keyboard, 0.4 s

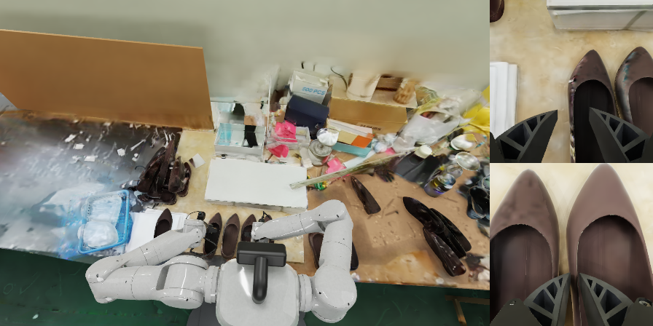R 87 1306 370, 5 97 25, 99 -2 -14, 10. L -188 1229 401, 4 92 39, 99 0 -10, 43. Camera 1347, 1 84 53, 100 -1 0

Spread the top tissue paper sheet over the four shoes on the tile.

R> r18 w1 i1 z14
